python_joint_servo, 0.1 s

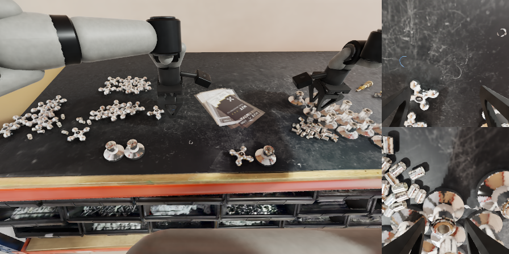R joints -66 53 -60 -69 -6 4 -77, 562 -362 47, 1 0 -100, 100 3 1, 44. L joints -77 39 -71 -101 6 56 -71, 510 112 78, 1 0 -100, -100 -7 -1, 77. Torso joints 645. Base. Camera 68 58 439, 70 0 -71, 0 -100 0
right.servo_j([-1.153, 0.917, -1.049, -1.211, -0.101, 0.068, -1.335])
right.gripper.move(0.044)
left.servo_j([-1.340, 0.674, -1.239, -1.759, 0.102, 0.972, -1.246])
left.gripper.move(0.077)
torso.move(0.645)
base.move(0.000, 0.000, 0.000)

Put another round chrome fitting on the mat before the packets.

right.servo_j([-1.150, 0.916, -1.049, -1.210, -0.102, 0.068, -1.332])
right.gripper.move(0.046)
left.servo_j([-1.326, 0.677, -1.217, -1.682, 0.094, 0.957, -1.262])
left.gripper.move(0.078)
